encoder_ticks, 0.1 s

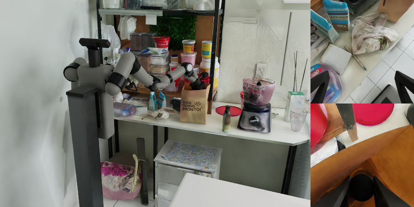R joints -41 1 37 -70 -18 72 -10, 659 -440 213, 54 -27 -80, -47 -88 -2, 30. L joints -7 18 -21 -147 47 89 20, 462 -7 243, 55 -50 -67, -68 -73 0, 89. Torso joints 699. Base. Camera -1259 -914 838, 86 37 -34, 40 -92 0
1577,2054,2471,1252,1838,2872,1940,30,1967,2253,1807,380,2582,3065,2270,89,699,0,0,2048

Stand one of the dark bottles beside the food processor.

1610,2129,2381,1176,1842,2937,1810,0,1967,2253,1807,380,2582,3065,2270,90,699,0,0,2048
